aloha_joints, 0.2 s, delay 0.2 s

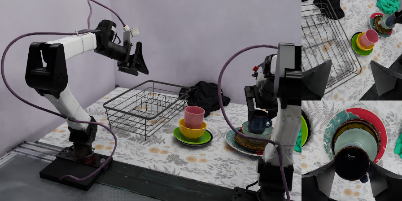R joints 6 76 56 -35 -10 -11, 312 -248 139, 54 23 -81, 36 -93 -3, 64. L joints 1 57 59 -36 40 4, 271 201 273, 64 -64 -43, -55 -77 32, 82. Camera -684 -224 579, 86 35 -38, 37 -93 0
[0.012, 1.000, 1.032, -0.635, 0.706, 0.062, 0.91, 0.105, 1.329, 0.979, -0.617, -0.179, -0.187, 0.71]

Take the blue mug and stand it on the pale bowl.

[0.012, 1.000, 1.032, -0.635, 0.706, 0.062, 0.90, 0.110, 1.361, 0.920, -0.491, -0.145, -0.161, 0.26]
